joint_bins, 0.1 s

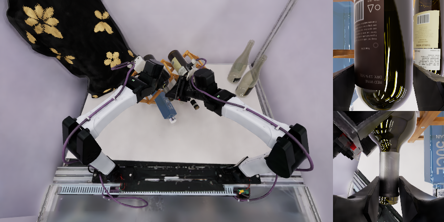R joints 37 85 69 -9 -15 44, 314 22 259, 53 75 -41, 32 -62 -72, 28. L joints -37 93 86 -31 -28 -65, 403 70 254, 83 -4 -56, 36 -73 58, 74. Camera -111 13 854, 49 3 -87, 1 -100 -3

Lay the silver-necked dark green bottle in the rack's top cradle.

128 128 128 128 128 128 0 128 128 129 127 128 128 99
